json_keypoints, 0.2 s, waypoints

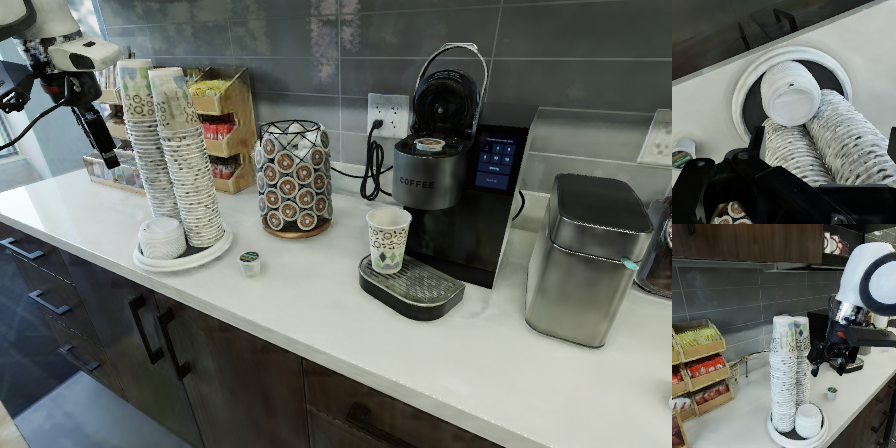R 437 188 268, 17 17 -97, 21 96 21, 88. Camera 167 -546 460, 71 52 -47, 58 -81 -2
{"arm": {"points": [416.3, 167.3, 384.7, 425.6, 136.0, 257.1, 448.2, 239.7, 279.4]}}

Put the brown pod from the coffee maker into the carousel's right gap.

{"arm": {"points": [420.7, 159.9, 388.5, 434.0, 137.7, 263.6, 450.6, 220.8, 280.5]}}
